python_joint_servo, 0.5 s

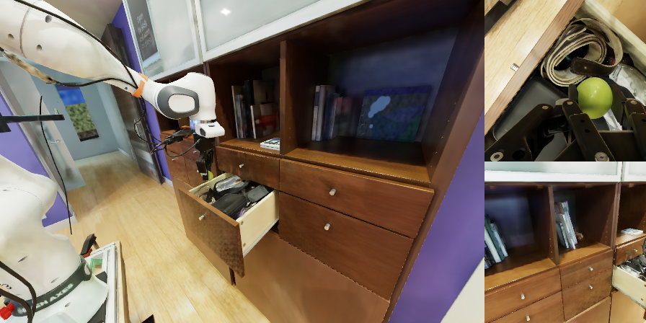R joints -6 -12 5 -135 7 119 40, 455 17 -76, -5 10 -99, 68 73 4, 36. Camera 237 -523 188, 55 75 -36, 79 -61 -8
arm.servo_j([-0.107, -0.213, 0.094, -2.349, 0.123, 2.079, 0.694])
arm.gripper.move(0.036)

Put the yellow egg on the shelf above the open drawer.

arm.servo_j([-0.070, -0.358, 0.084, -2.328, 0.061, 2.189, 0.401])
arm.gripper.move(0.000)
